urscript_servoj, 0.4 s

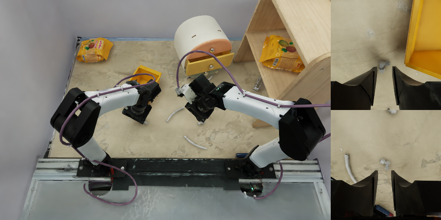R joints 43 85 55 -39 0 -10, 218 -108 75, 25 24 -94, 80 -60 5, 26. L joints -38 94 55 -52 -19 -104, 226 151 36, 19 26 -95, 90 -43 6, 33. Camera -168 31 879, 46 1 -89, 1 -100 -1
servoj([0.7530, 1.4867, 0.9608, -0.6833, -0.0049, -0.1803]) # right
rq_move(179) # right
servoj([-0.6689, 1.6337, 0.9658, -0.9113, -0.3230, -1.8138]) # left
rq_move(160) # left

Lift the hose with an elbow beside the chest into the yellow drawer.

servoj([0.3434, 1.7086, 1.2513, -0.8805, -0.2663, -1.1137]) # right
rq_move(178) # right
